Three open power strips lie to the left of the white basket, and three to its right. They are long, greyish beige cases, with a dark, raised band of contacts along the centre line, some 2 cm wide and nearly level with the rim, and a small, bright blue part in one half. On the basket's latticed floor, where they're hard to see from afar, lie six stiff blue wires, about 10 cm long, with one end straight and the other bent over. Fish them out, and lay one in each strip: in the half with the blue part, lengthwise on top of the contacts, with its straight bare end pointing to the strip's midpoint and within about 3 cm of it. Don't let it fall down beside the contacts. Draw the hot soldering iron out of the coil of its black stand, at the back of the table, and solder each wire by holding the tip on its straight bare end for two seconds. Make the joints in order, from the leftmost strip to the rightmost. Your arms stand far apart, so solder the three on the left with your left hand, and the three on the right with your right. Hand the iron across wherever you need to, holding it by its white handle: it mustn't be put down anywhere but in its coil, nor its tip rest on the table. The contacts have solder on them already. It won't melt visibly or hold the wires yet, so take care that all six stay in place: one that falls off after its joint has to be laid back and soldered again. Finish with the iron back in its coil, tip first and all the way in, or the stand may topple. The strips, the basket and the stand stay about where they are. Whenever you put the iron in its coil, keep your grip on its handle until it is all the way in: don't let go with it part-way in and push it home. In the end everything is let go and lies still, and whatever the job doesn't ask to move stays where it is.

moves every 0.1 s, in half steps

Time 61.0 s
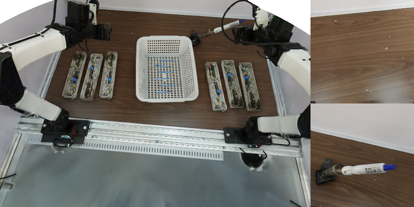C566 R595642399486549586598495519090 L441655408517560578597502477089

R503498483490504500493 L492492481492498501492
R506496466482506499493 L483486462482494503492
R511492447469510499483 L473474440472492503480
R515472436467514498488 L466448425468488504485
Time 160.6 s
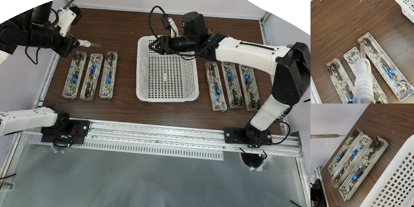C566 R497647377416548526554562558043 L429626360520578559578523442019

R463526499536472506500 L431514492482544515490
R463524499536472506500 L438516495481546516490
R463526499538472505500 L441518499481548516490
R465524496537472503500 L441518499482548513490
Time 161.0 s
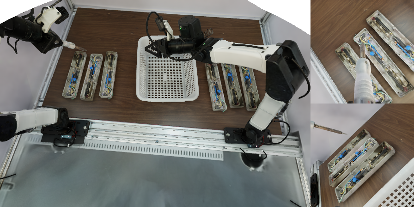C566 R493649377412542523545553572043 L414628362517586548570524432019

R464526494537472503500 L439518499484546511490
R464526494535470504500 L439516499484544511490
R464526494536470506500 L437514501486544511490
R465524496536472506500 L440516503486542511490
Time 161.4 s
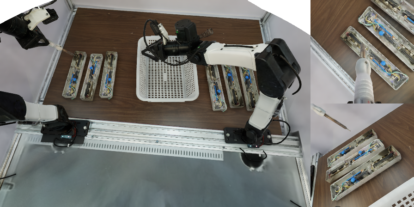C566 R488653376409538518535543583043 L400631365515592537559522422019

R473512497529478505500 L465512496491534504490
R467508498534476508500 L482524493494530501490
R463506499538472509500 L497534492496524499490
R464506501534474508500 L501532494497518496490
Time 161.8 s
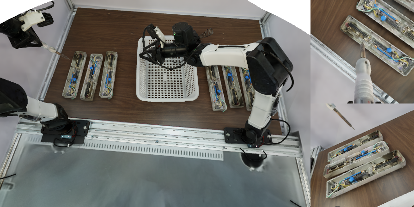C566 R485656376407535513526533591044 L394634365514594531549521415019

R461508499538472507500 L505534495497512494490
R461502499540472509500 L508526501503508493490
R461494499539474511500 L509522502503506493490
R463500499536476510500 L509514502505504493490
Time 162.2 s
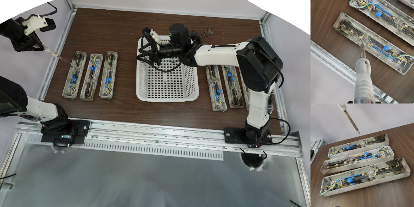C566 R481658375405531508515521597044 L394638364515595528546519413019

R469502498532478508500 L509506502505504493490
R469500499530478509500 L508504501505504493490
R471500499528480507500 L510504498505504493490
R473502499526480507500 L510504498505504493490
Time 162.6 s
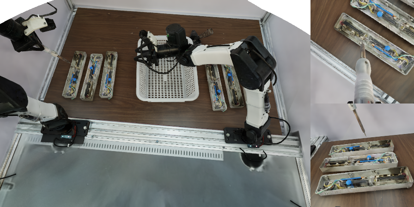C566 R478658375404529503507511599044 L394638364515594529546519413019

R473506499525482506500 L510504498505502493490
R477504498521484506500 L510500500503502493490
R484504499517488505500 L506498501
R487502498511492504500 L504500501
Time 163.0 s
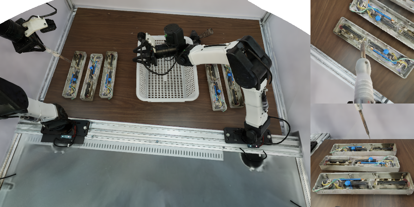C566 R476659375404527500501504600044 L395638364518593531546520413019

R490498500509494502500
R490498500507496503500
R490500502507496503500
R490502502504496501500
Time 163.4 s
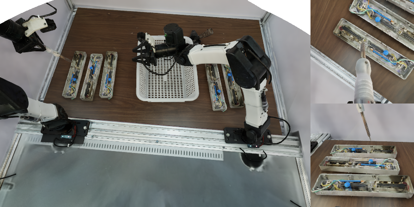C566 R476659375403526499500501600044 L395638364519593531545520413019

R494504499
R498504498
hold
hold
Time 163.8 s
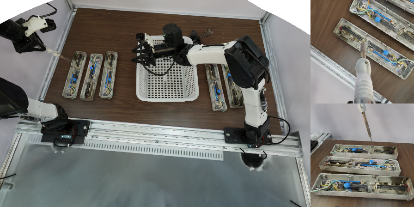C566 R475659374403526498498500600044 L395638364519593531545520413019

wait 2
L492510491
L489518482500500498490
L489518482
L492514479
L497506482506506499490
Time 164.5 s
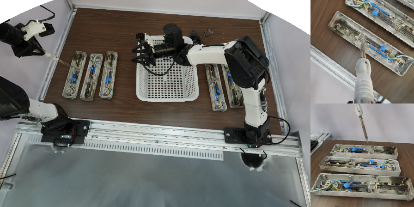C566 R475659374403526498498500600044 L393642362519594529547517414019

L497508482506506497490
L497508484504506497490
L497508486504506497490
L502504489504506499490
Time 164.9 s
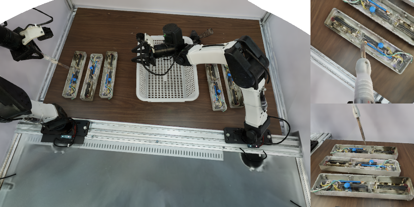C566 R475659374403526498498500600044 L391643359520594528547516413019

L500504490504504499490
L502504489504504499490
L500506488
L500504490
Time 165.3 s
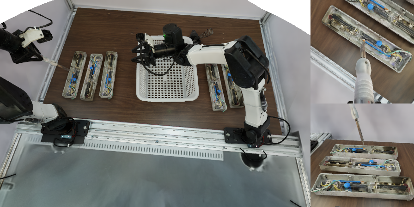C566 R475659374403526498498500600044 L391645358520594528547516413019

L503500495504504497490
L506496497506504497490
L508496499504504497490
L506496497
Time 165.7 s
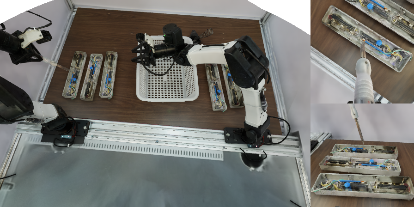C566 R475659374403526498498500600044 L390645357521593529546517413019

L506498497
L506498497
L506498497
hold
